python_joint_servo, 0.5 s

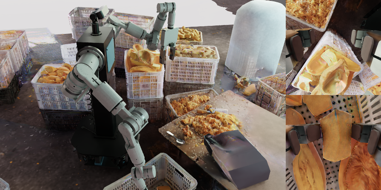R joints -38 70 -64 -40 59 -6 61, 438 -537 83, 29 10 -95, 44 -90 4, 52. L joints -150 -79 116 -106 -63 149 -19, 456 417 723, -4 2 -100, -71 -71 2, 102. Camera 456 -1499 1675, -9 82 -56, 99 10 0
right.servo_j([-0.671, 1.219, -1.123, -0.697, 1.037, -0.108, 1.061])
right.gripper.move(0.052)
left.servo_j([-2.614, -1.371, 2.025, -1.846, -1.107, 2.606, -0.334])
left.gripper.move(0.102)

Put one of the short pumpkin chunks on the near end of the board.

right.servo_j([-0.480, 1.193, -1.016, -0.894, 1.198, 0.120, 0.899])
right.gripper.move(0.030)
